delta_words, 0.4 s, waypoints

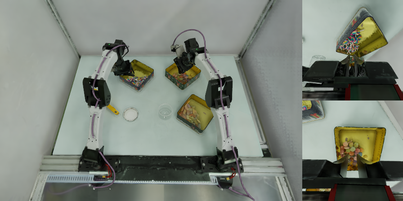R 167 867 732, -35 84 43, 75 -3 66, 30. L -140 845 691, 14 98 14, -9 -13 99, 13. Camera 951, -2 86 51, 100 3 0

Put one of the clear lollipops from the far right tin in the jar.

R left 9 up 10 away 7 tipaway 2 ccw 3 tipleft 2 open 1 L left 12 down 4 away 2 ccw 1 tipleft 1 open 1
